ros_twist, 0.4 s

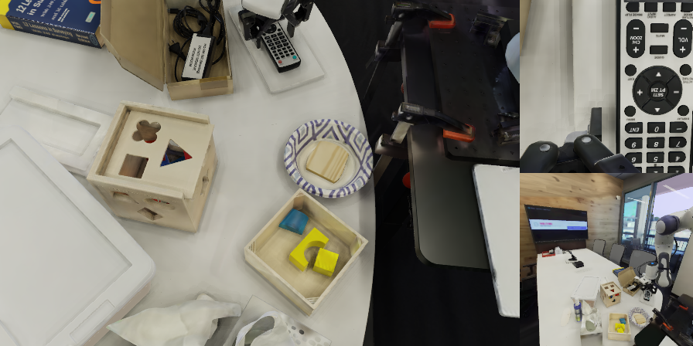R 416 -188 24, 5 -17 -98, -90 -44 3, 69. Camera 392 456 680, 4 -45 -89, -100 -8 0

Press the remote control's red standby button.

twist: {linear: {x: -0.009, y: 0.039, z: 0.137}, angular: {x: 0.18, y: 0.07, z: -0.01}}
gripper: {position: 0.064}
